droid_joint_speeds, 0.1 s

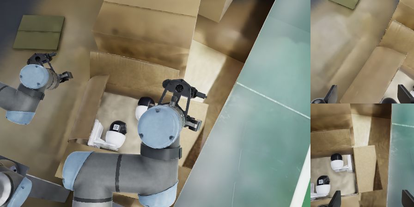R joints -73 -54 -113 -78 81 15, 371 -344 408, 46 -3 -89, -1 -100 3, 88. L joints -95 -81 -133 -37 108 -45, 431 193 162, 34 28 -90, 68 -73 3, 88. Camera 86 -383 1126, 38 14 -91, 35 -94 0

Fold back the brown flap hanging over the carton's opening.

[0.00, 0.00, 0.00, 0.00, 0.00, 0.00, 0.00, -0.35, -0.85, 0.31, 0.08, 0.16, -1.12, 0.00]
